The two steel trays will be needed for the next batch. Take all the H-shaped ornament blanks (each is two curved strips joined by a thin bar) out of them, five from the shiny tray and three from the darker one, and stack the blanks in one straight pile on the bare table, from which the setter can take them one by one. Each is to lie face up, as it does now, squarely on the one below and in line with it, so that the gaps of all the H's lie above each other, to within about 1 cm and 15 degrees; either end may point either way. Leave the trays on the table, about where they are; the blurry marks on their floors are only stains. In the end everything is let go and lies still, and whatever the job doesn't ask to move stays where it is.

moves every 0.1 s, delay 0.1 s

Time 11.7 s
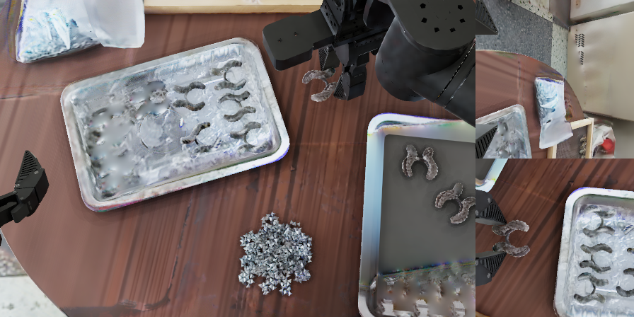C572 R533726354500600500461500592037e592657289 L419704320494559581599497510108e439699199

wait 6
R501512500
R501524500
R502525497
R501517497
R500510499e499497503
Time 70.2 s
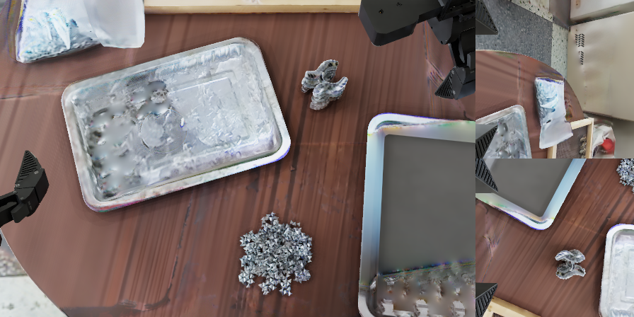C572 R557705351500600501463499593109e614631284 L419704320494559581599497510108e439699199

hold
hold
hold
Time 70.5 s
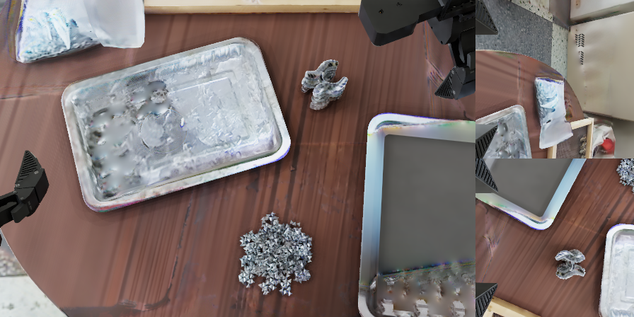C572 R557705351500600501463499593109e614631284 L419704320494559581599497510108e439699199

done
